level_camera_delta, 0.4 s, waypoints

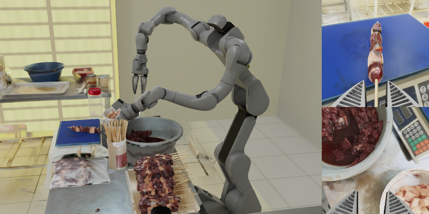R -141 633 2007, -7 96 -25, -96 1 28, 42. L -328 772 1728, -78 61 15, 18 -1 98, 30. Camera 905, 0 34 94, 100 0 0

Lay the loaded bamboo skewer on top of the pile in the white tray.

R500501500500500499501 L498500500499500501498
